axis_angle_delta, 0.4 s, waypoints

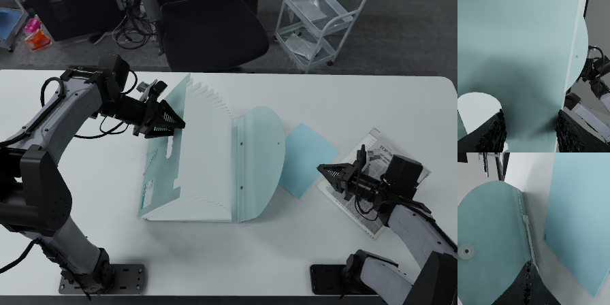R 268 -250 99, 60 69 -41, -22 -34 -91, 0. L 334 130 188, -5 -83 -55, 0 -55 83, 42. Camera -33 15 809, 44 -2 -90, 0 -100 2

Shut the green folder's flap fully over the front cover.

right position: -1.4 7.7 0.5; rotation: 0.40 0.25 0.88 8.5
left position: -0.2 -7.1 -4.7; rotation: 1.00 -0.05 0.03 24.2; gripper: 0.0
